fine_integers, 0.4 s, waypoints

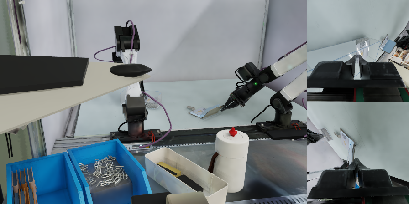R 156 -111 44, 45 53 -72, -47 -54 -69, 0. L 370 228 42, 3 -66 -75, -31 -72 62, 9. Camera -1033 393 534, 93 -14 -35, -15 -99 0
15569,-11079,4381,-22477,8394,-3280,0,37000,22802,4227,24049,-3692,1797,898

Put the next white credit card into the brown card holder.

15566,-11089,4372,-22478,8372,-3286,0,36909,22238,7181,24050,-3689,1802,0
